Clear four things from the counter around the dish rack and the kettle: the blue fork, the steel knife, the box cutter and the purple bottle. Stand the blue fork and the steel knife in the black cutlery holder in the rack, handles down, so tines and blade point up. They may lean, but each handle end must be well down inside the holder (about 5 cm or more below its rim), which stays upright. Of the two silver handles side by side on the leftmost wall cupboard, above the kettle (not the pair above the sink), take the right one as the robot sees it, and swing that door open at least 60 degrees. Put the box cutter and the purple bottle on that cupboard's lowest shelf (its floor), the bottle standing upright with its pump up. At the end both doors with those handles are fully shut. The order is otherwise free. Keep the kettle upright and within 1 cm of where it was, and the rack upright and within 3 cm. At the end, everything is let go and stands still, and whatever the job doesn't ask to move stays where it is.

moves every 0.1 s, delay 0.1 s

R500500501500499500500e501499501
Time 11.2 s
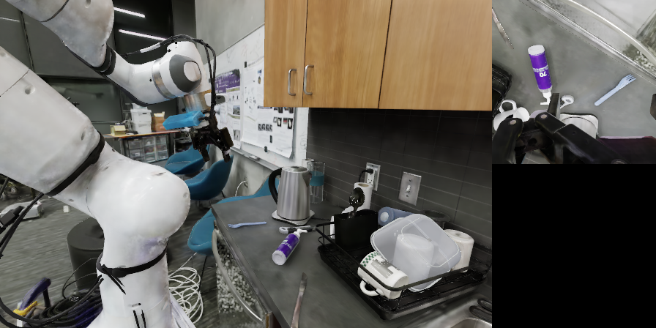C514 R476547432524597510421513560089e419464315

R502501504499495499500e505496504
R504502510497489498500e511492509
R507503517495482497500e520487516
R510505524493475496500e529482524
R512507532491469496500e537478533
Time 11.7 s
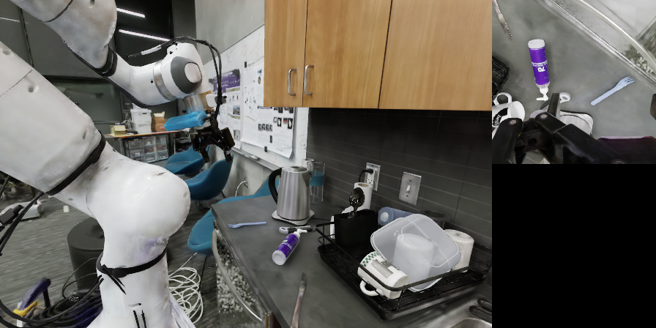C514 R478548434526596510415518549089e422462318

R514510539489463496500e544476542
R516515546487459495500e549476551
R517521551485455494500e551479559
R517528554484452494500e552483566
R518535557482450493500e551488572
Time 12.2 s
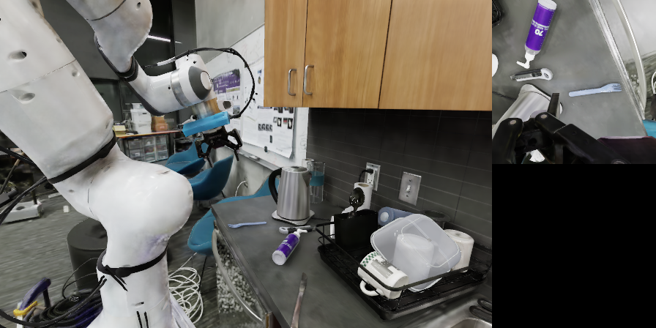C514 R483554447529595510405530496089e435456331

R518541558482448492500e549494576
R517547558481447492500e545501579
R516552557480446491500e541508579
R514556555480446491500e535514579
R513559552480447490500e530520577
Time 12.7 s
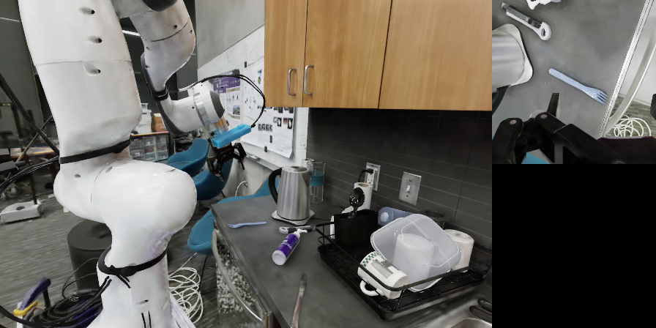C514 R488572465533594509434530431089e450456356

R511561547481449490500e524524573
R509561542481451490500e519527568
R508559537482454491500e514529562
R506554532484458491500e510529555
R505548528486463492500e506528547
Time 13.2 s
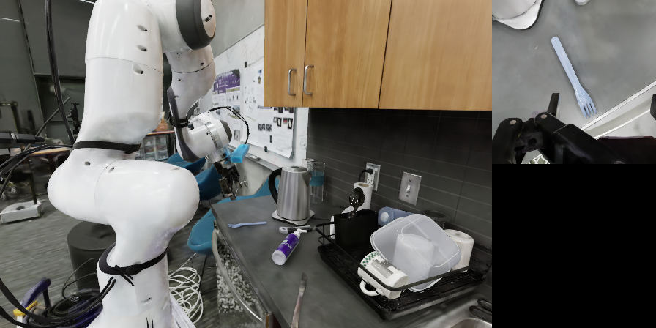C514 R490596477538592508491513401089e458463379

R505539523488468493500e504525538
R504529519490475494500e502520529
R505518515494482495500e500514519
R505507512497489496500e499508511
R505500509499494497500
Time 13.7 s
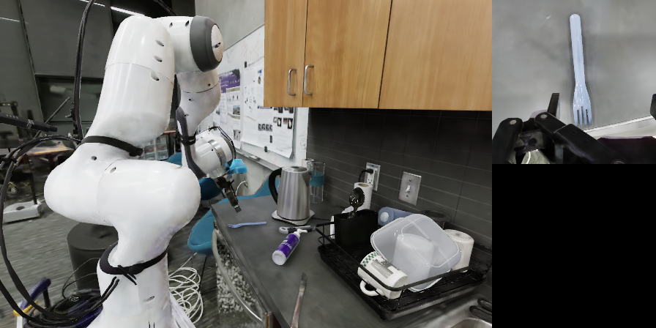C514 R490608481540591508520500402089e459470390

R504496508500496498500
R504495507500497498500
R504496506500497498500
R504496505
R503497504
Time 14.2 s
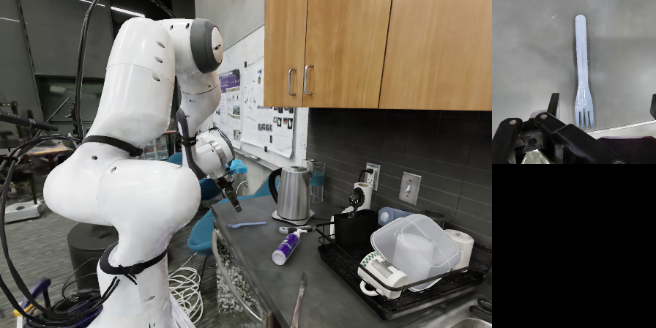C514 R491608482540591509523500403089e459471391

R502498503
hold
hold
hold
hold
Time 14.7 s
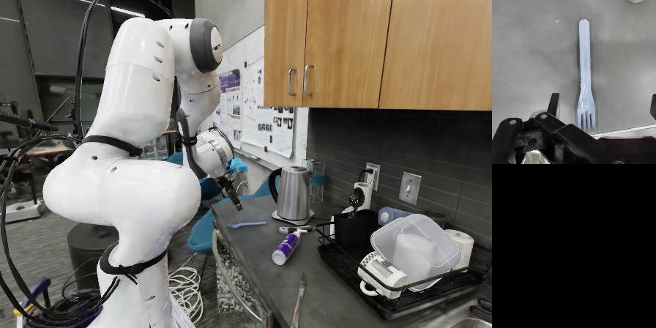C514 R491607483541591510524500403089e459471391

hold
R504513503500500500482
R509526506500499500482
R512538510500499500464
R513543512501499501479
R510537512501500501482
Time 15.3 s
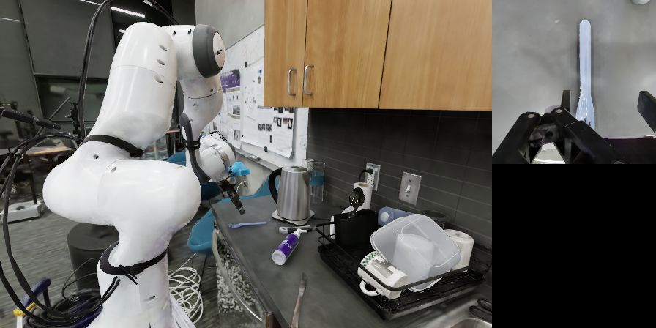C514 R495615484542590510527498404054e460475395

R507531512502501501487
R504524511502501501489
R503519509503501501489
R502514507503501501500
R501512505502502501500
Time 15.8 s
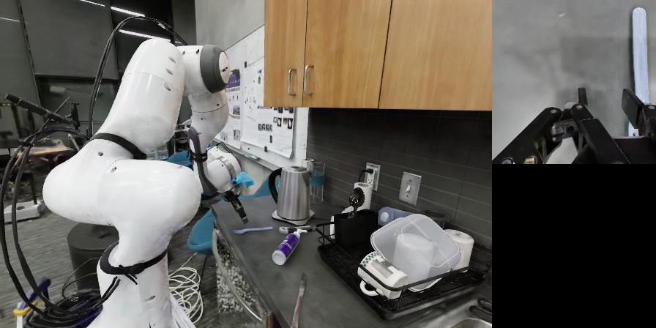C514 R497625486541591510528498404041e462482402

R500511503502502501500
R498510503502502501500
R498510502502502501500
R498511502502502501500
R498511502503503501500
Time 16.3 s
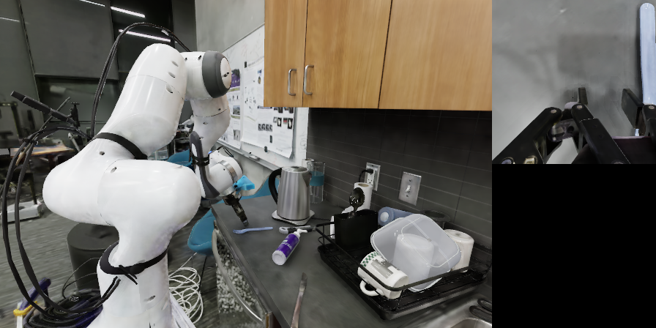C514 R498628487541591510529497404041e463485404

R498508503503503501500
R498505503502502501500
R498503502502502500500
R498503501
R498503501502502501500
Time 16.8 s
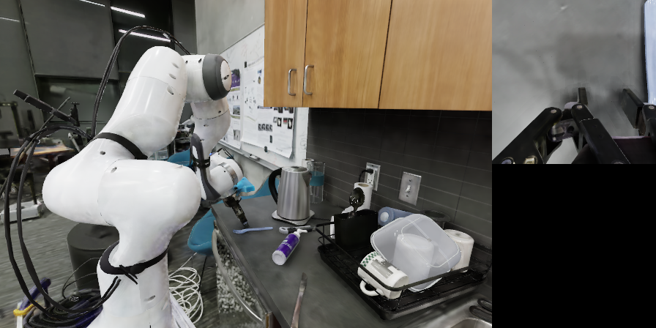C514 R498630487541591510529498404041e463486405

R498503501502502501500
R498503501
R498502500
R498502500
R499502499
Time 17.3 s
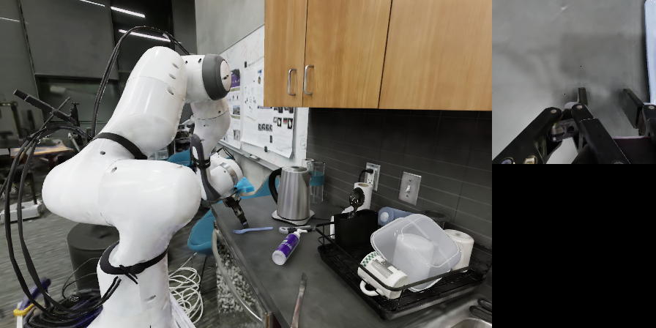C514 R498630487541591511527500404041e463485405

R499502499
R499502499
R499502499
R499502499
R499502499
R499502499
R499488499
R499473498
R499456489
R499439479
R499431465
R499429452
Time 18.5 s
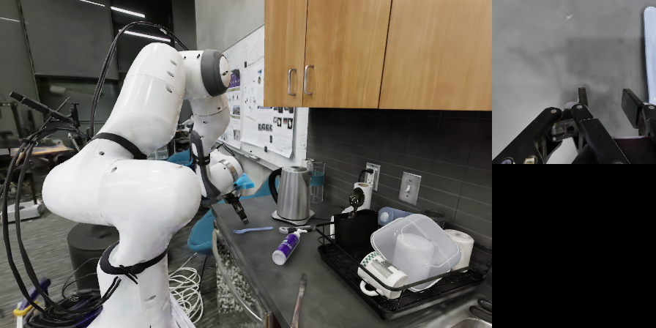C514 R498622488541590514527503404041e462481401

R498444455497501501500
R497454457496501501500
R496462461496501501500
R497472469496501501500
R498478476496500501500
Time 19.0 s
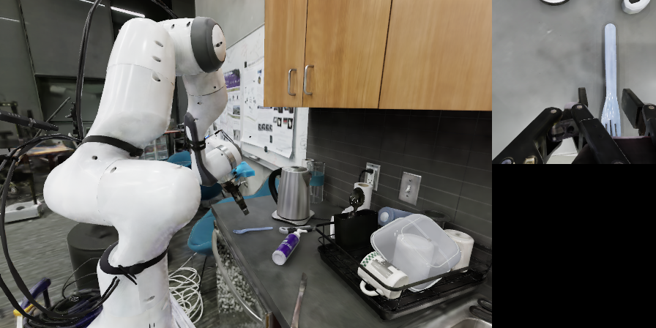C514 R498609479541590514527503404041e461471390

R499482481496500500500
R499485484496500500500
R499485486497501500500
R499485486497501500500
R499484489
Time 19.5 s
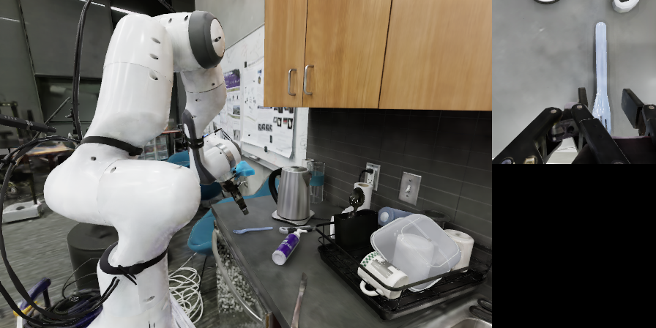C514 R497608476541590512526501403041e461469387

R500486492
R500489496
R500495498
hold
R500503502
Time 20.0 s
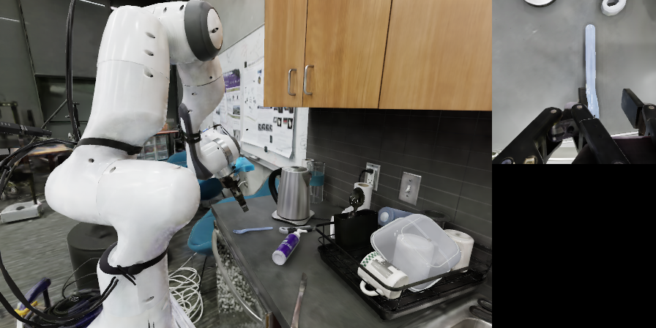C514 R497604473541590511526500403041e460466383

R500504503
R500504504
R500504504
R500504504
R500504504
R500504504
R501503504
R501502504
R501501504
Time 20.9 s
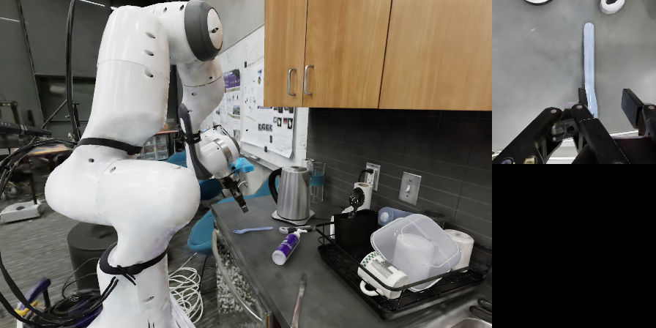C514 R497605473541591511526499403041e460466384

R501501504
R500500503
hold
hold
hold
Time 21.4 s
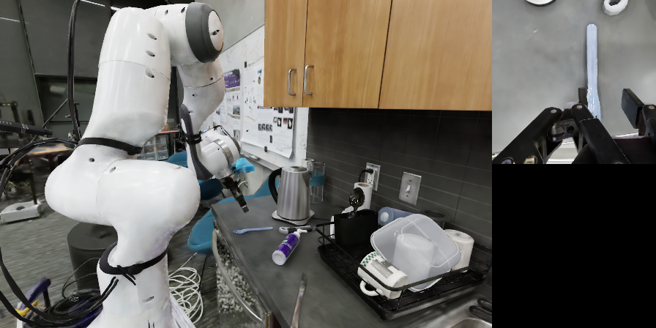C514 R497605474541591511526500403041e461468386

hold
R503513500
R508527501
R512541503
R517547505
R516539506
R514534507
R511527507
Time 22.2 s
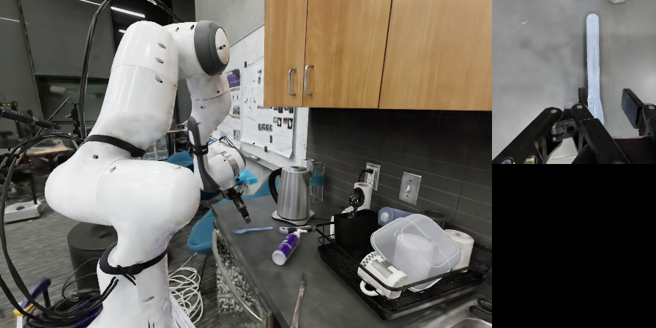C514 R500619474539592509525499403041e463474393

R510521506501498498500
R508515504501498498500
R507513503501499498500
R506511502502499497500
R505510502502499497500
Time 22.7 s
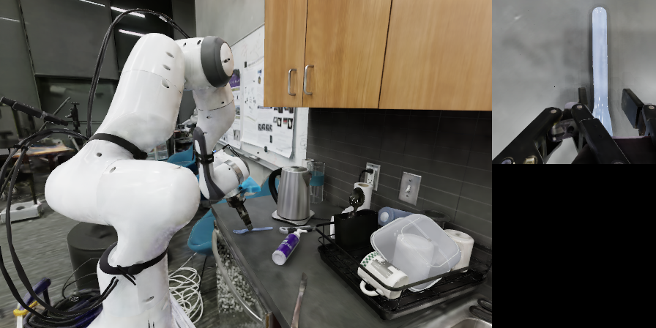C514 R502626475539592509526499403041e465479398

R504509502502499498500
R504507502
R504507502
R504507501501499497500
R504506501501499497500
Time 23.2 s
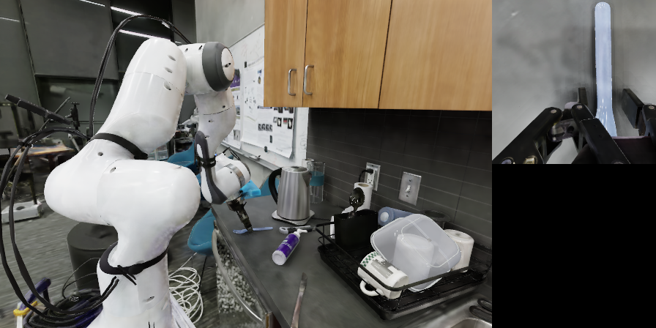C514 R502630475539592510525500403041e465481400

R503504501501499497500
R503503500
R503503500
R503503500
R503503500
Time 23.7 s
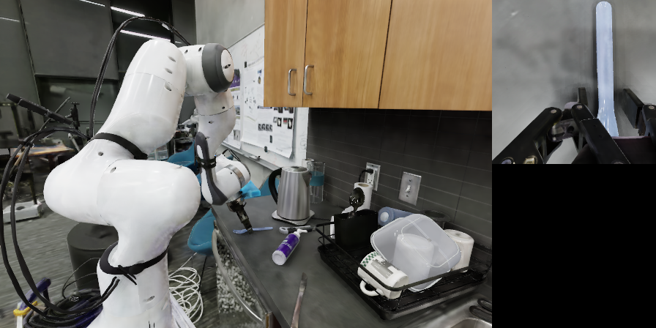C514 R502630475540591510526500403041e465482401

R503503499
R502503499
R502503499
R502503499
R502503499
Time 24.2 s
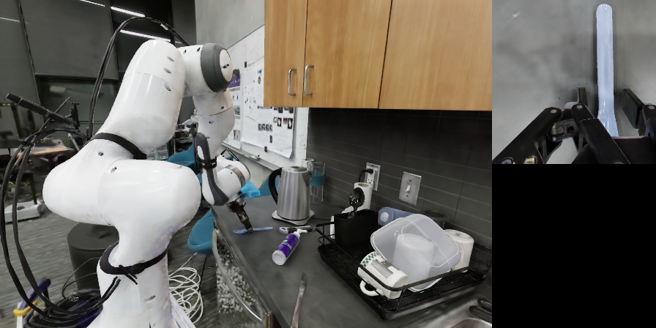C514 R503630476541590511526500404041e464482401

R501503499
R501503499
R501503499
R501503499
R501503499
R500501499
R500499499
R500499499500500501460
R500499499500500501460
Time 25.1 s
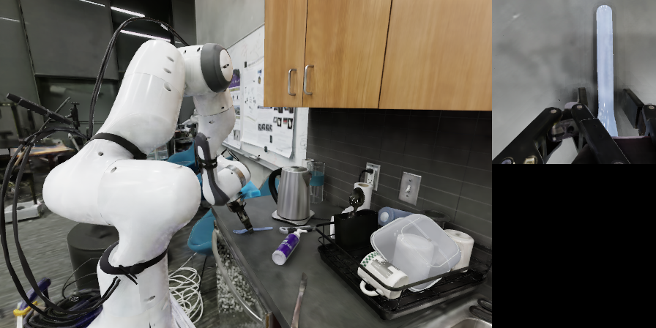C514 R503630476541590511526500404039e464482401

R500500499500500501462
R497498497499500501477
R496497497499499501486
R496497497499499501487
R496497497499499501487
R496497497
R496497497
R496497497
R496497497
R496480497
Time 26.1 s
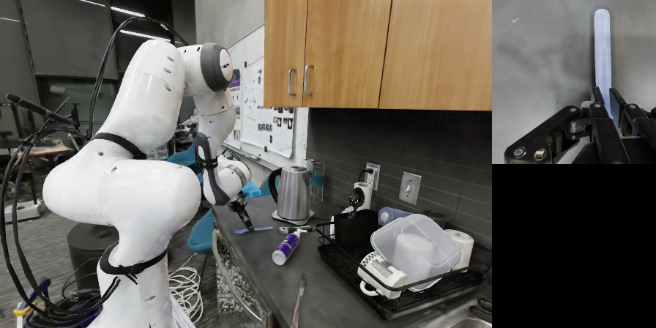C514 R504629476542590511527500404013e464481400

R496464497500500501490
R500448494503507501490
R506436490505513501490
R511440484507519500490
R512450480508523501490
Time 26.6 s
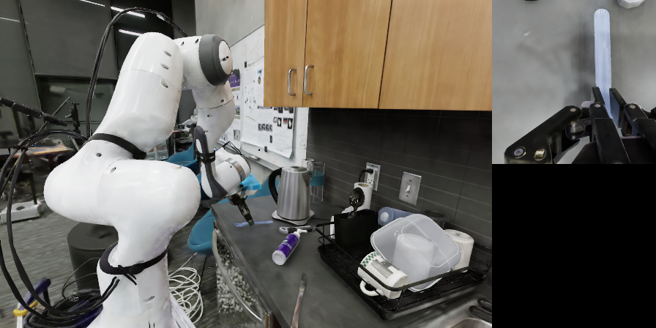C514 R505619477541590512520504402013e464477396

R512462477509526501490
R512470477510528501490
R513473479511528501490
R514472480511528501490
R514470481512528500490
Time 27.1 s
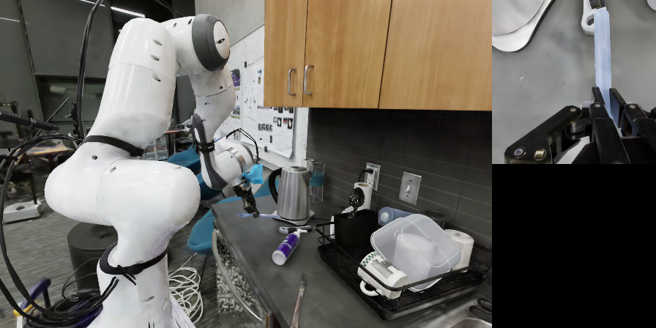C514 R511611472543590511490517402013e464471389

R513469482512528500490
R512468482512528500490
R511468482512528500490
R510469482512528500490
R510469481513528500490
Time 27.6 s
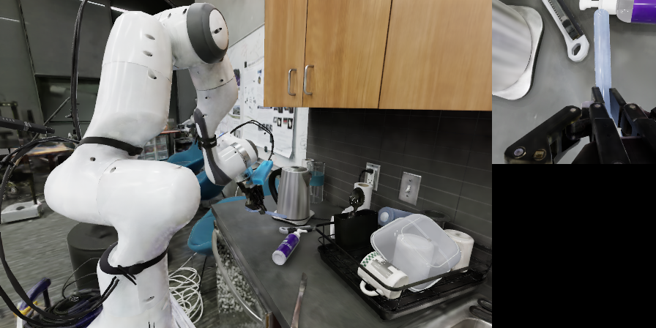C514 R517605469546588510460530414013e463468385

R510470481513528500490
R510470481513528500490
R510469482513527500490
R510469482513527500490
R510469482513527500490
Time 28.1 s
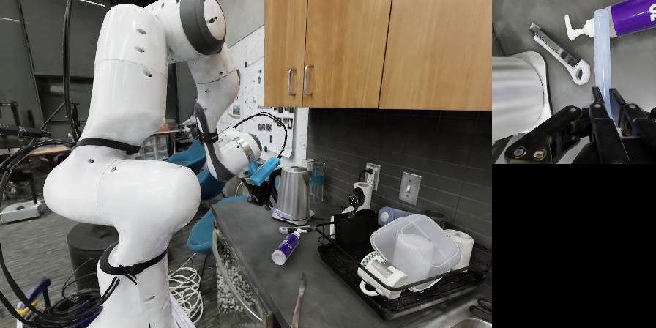C514 R523599465549587509436542436013e463465380

R510470482514527500490
R509470482514527500490
R509470482514527500490
R509470482514527499490
R509470482514527499490
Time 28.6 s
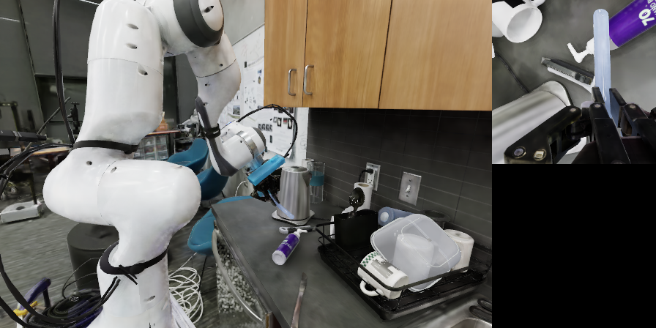C514 R528592461551586507420550467013e462462376

R510470482515526499490
R510470482515526499490
R511470482515526499490
R511470482515525499490
R510470482515525499490
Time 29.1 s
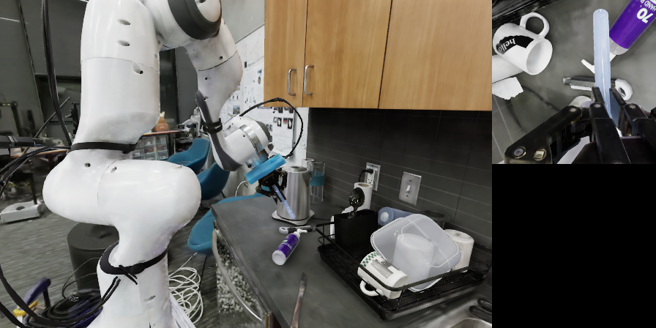C514 R534586457553584506415553502013e462460371

R510471482515525498490
R510471481516525498490
R511471482516525498490
R512470482516525498490
R512470481516524498490
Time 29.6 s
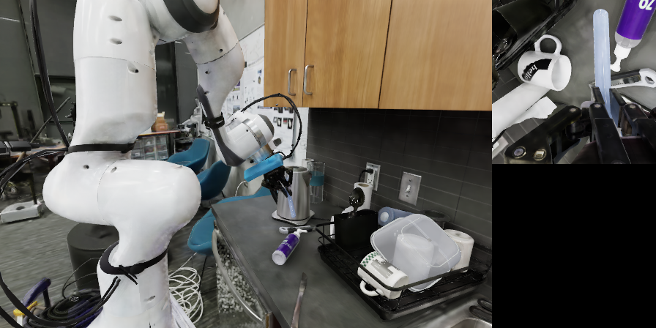C514 R539581453555583505422550537013e462459366

R512470481516524498490
R513470481516524497490
R513470481517524497490
R513470481517524497490
R513471481517524498490
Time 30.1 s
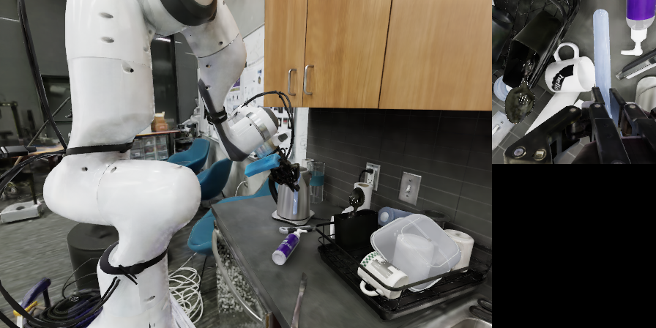C514 R544574450558581504438542566013e462457362

R513471480517524498490
R513471481517524498490
R513471481517524497490
R513471481517524497490
R513471482518524497490
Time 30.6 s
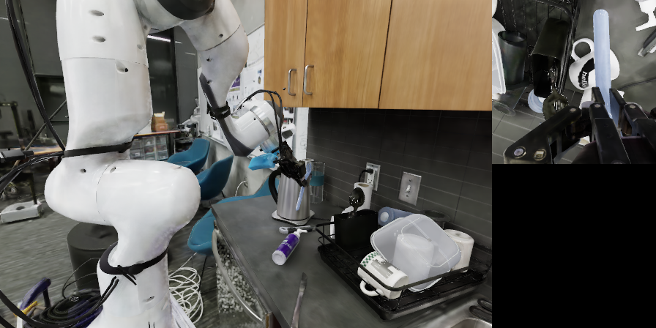C514 R550568446560580502461527588013e462456358

R513471482518523497490
R514470482518523497490
R513471482516521497490
R512473483515519497490
R509475486512516497490
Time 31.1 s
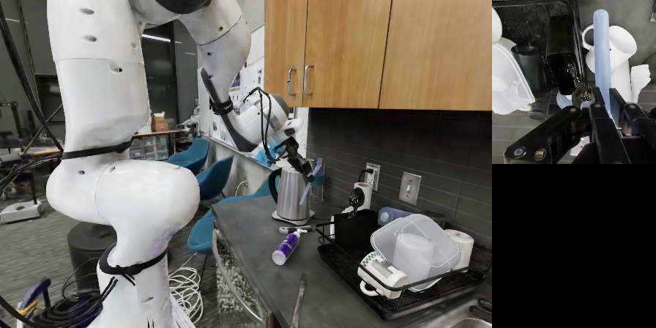C514 R555563442562579502486509599013e461455354

R507478488510513497490
R504481490507509497490
R503484492504506497490
R502485492503504497490
R501486493502503497490
